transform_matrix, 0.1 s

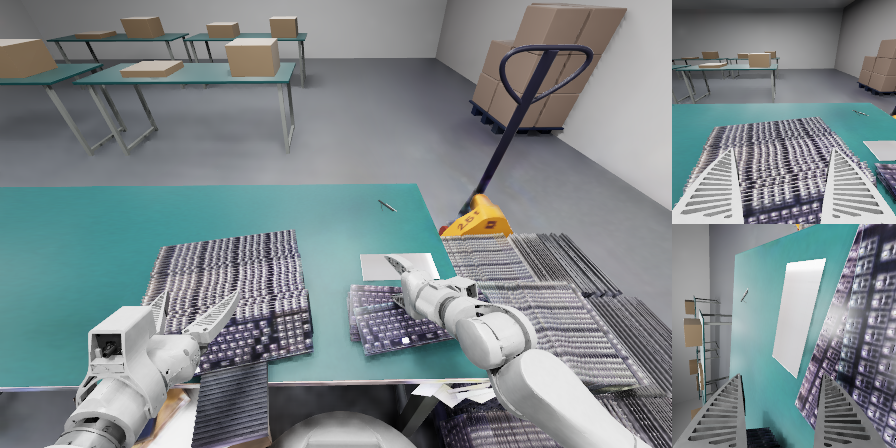R 504 -124 98, 77 25 -59, -56 -19 -81, 100. L 345 274 240, 93 3 -37, 3 -100 -1, 119. Base. Camera 59 23 675, 75 0 -66, 1 -100 0
right matrix: 0.312 -0.561 0.767 0.504 -0.950 -0.186 0.251 -0.124 0.001 -0.807 -0.591 0.098; gripper: 0.100
left matrix: 0.366 0.027 0.930 0.345 -0.002 -1.000 0.029 0.274 0.930 -0.012 -0.366 0.240; gripper: 0.119
base: 0.000 0.000 0.000

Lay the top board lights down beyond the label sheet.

right matrix: 0.314 -0.523 0.792 0.475 -0.949 -0.172 0.263 -0.124 -0.002 -0.835 -0.551 0.096; gripper: 0.059
left matrix: 0.367 0.027 0.930 0.346 -0.002 -1.000 0.029 0.274 0.930 -0.012 -0.367 0.240
